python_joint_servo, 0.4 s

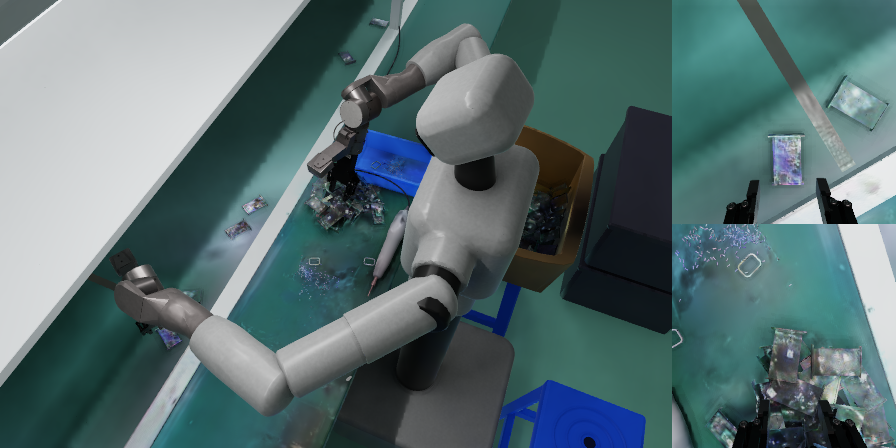R joints 81 64 -93 -123 51 64 29, 330 -156 115, 9 25 -96, 94 -33 0, 42. L joints -76 48 84 -63 -49 62 -35, 569 345 83, 24 -14 -96, -50 -87 0, 50. Camera -24 676 1236, 23 -53 -81, -92 -40 0
right.servo_j([1.412, 1.117, -1.620, -2.149, 0.887, 1.113, 0.502])
right.gripper.move(0.042)
left.servo_j([-1.332, 0.834, 1.460, -1.101, -0.852, 1.079, -0.616])
left.gripper.move(0.050)

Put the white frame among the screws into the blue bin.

right.servo_j([1.500, 0.646, -1.785, -1.931, 0.720, 1.033, 0.669])
right.gripper.move(0.045)
